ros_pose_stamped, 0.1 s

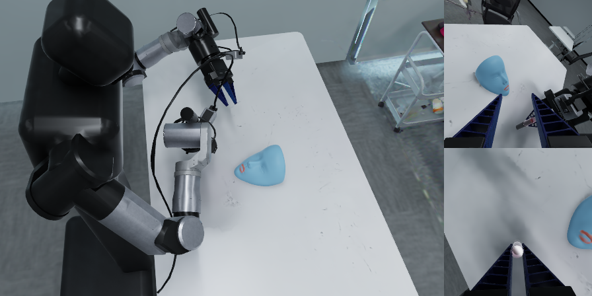R 282 91 108, 18 53 -83, 83 -54 -16, 17. L 388 159 229, 36 -84 -41, -64 -54 55, 52. Camera 230 -629 1144, 9 55 -83, 99 -16 0
right_pose: {position: {x: 0.2821, y: 0.0913, z: 0.1079}, orientation: {x: -0.851, y: -0.434, z: -0.213, w: 0.205}}
right_gripper: {position: 0.0170}
left_pose: {position: {x: 0.3879, y: 0.1588, z: 0.2285}, orientation: {x: 0.812, y: -0.216, z: 0.335, w: 0.428}}
left_gripper: {position: 0.0522}

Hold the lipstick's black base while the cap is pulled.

right_pose: {position: {x: 0.2933, y: 0.0732, z: 0.1227}, orientation: {x: -0.860, y: -0.381, z: -0.209, w: 0.267}}
right_gripper: {position: 0.0000}
left_pose: {position: {x: 0.3822, y: 0.1419, z: 0.2248}, orientation: {x: 0.801, y: -0.220, z: 0.327, w: 0.451}}
left_gripper: {position: 0.0519}
